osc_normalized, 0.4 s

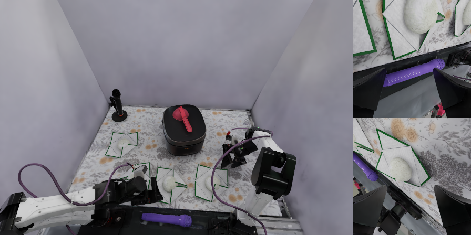R 274 -300 86, -7 58 -81, 29 -77 -57, 91. L 86 75 82, 35 -48 -80, 6 -85 53, 92. Camera -72 -45 850, 66 4 -75, 7 -100 1

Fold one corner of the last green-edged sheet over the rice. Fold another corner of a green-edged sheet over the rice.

[-0.002, 0.001, -0.004, -0.005, -0.007, 0.000, -1.00, 0.004, 0.000, -0.001, -0.004, -0.001, -0.002, -1.00]
